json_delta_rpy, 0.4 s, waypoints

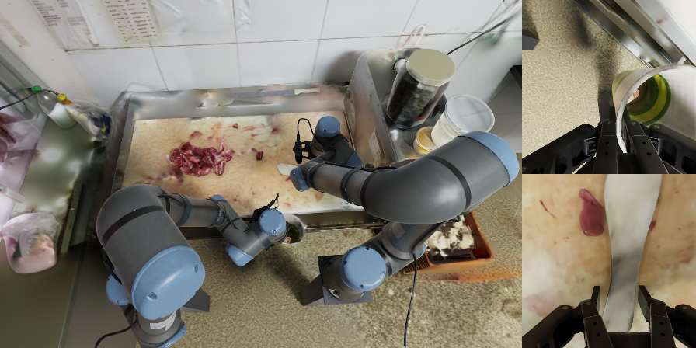R 416 -280 13, 0 0 -100, 100 -9 0, 47. L 161 -114 -42, 9 -10 -99, 64 -75 13, 8. Camera -125 -44 1058, 46 -2 -89, -5 -100 -1

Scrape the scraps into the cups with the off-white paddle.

{"right": {"position": {"x": -29.2, "y": 6.1, "z": -0.6}, "rotation": {"roll": 0.0, "pitch": 0.0, "yaw": 1.2}}, "left": {"position": {"x": -0.2, "y": 0.1, "z": 0.1}, "rotation": {"roll": 0.0, "pitch": 0.0, "yaw": -0.1}, "grip": 0.00}}
